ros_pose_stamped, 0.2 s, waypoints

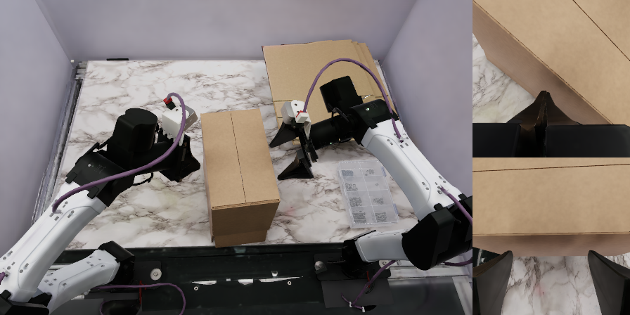R 203 -95 245, -10 90 -42, 99 9 -5, 88. L 192 102 250, 46 -71 -53, -69 -66 30, 0. Camera -193 53 933, 50 -6 -86, -5 -100 4
right_pose: {position: {x: 0.2030, y: -0.0955, z: 0.2447}, orientation: {x: -0.579, y: -0.611, z: -0.348, w: 0.412}}
right_gripper: {position: 0.0876}
left_pose: {position: {x: 0.1916, y: 0.1016, z: 0.2503}, orientation: {x: 0.830, y: -0.277, z: 0.377, w: 0.304}}
left_gripper: {position: 0.0000}

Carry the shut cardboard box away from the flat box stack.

right_pose: {position: {x: 0.2130, y: -0.0960, z: 0.2367}, orientation: {x: -0.567, y: -0.620, z: -0.361, w: 0.405}}
right_gripper: {position: 0.0888}
left_pose: {position: {x: 0.1956, y: 0.1013, z: 0.2403}, orientation: {x: 0.821, y: -0.296, z: 0.376, w: 0.311}}
